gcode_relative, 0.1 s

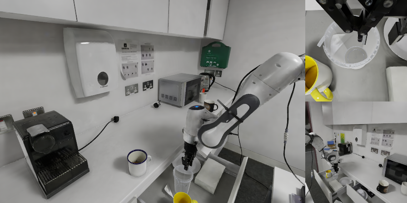R 534 121 -54, 0 6 -100, -1 -100 -6, 43. Camera 299 702 547, 60 -72 -35, -77 -64 0

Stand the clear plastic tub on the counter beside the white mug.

G91 G1 X0.2 Y-0.1 Z-3.4 A0.0 B0.0 C0.0 S42.6
